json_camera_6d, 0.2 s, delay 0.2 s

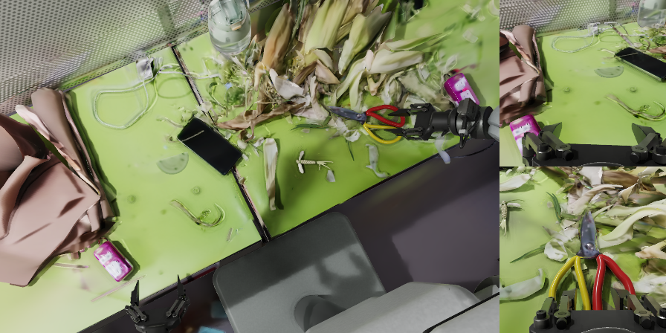R 372 -117 1262, -68 -5 73, 28 -94 19, 44. L -205 254 1067, -13 -67 73, 99 -13 5, 89. Camera 1230, 0 -21 -98
{"right": {"position": [0.372, -0.117, 1.262], "rotation": [-0.680, -0.340, -0.650, 0.283, -0.939, 0.194], "gripper": 0.044}, "left": {"position": [-0.205, 0.254, 1.067], "rotation": [-0.063, -0.728, -0.683, 0.990, -0.132, 0.050], "gripper": 0.089}}

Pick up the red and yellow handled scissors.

{"right": {"position": [0.365, -0.114, 1.269], "rotation": [-0.681, -0.339, -0.649, 0.279, -0.940, 0.198], "gripper": 0.044}, "left": {"position": [-0.205, 0.254, 1.067], "rotation": [-0.063, -0.728, -0.683, 0.990, -0.132, 0.050], "gripper": 0.089}}
